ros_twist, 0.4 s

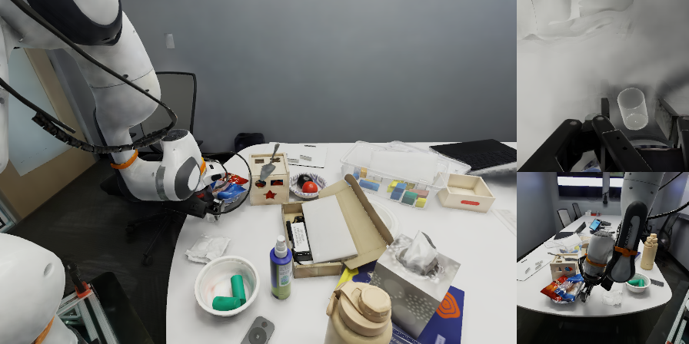R 449 264 22, 22 10 -97, -41 91 0, 49. Camera 134 -337 602, 57 63 -54, 72 -69 -5

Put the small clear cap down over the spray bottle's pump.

twist: {linear: {x: 0.002, y: -0.001, z: 0.000}, angular: {x: 0.00, y: -0.01, z: -0.01}}
gripper: {position: 0.008}
